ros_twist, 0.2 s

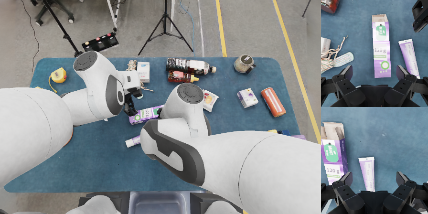R 332 5 121, -7 19 -98, -94 -34 0, 85. L 444 133 147, 7 -25 -97, -97 -24 -1, 85. Camera 159 12 831, 37 1 -93, 4 -100 1

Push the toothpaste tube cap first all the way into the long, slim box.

right_twist: {linear: {x: 0.000, y: 0.078, z: -0.057}, angular: {x: 0.08, y: 0.01, z: 0.09}}
right_gripper: {position: 0.085}
left_twist: {linear: {x: 0.034, y: -0.036, z: -0.055}, angular: {x: -0.05, y: 0.00, z: 0.07}}
left_gripper: {position: 0.085}
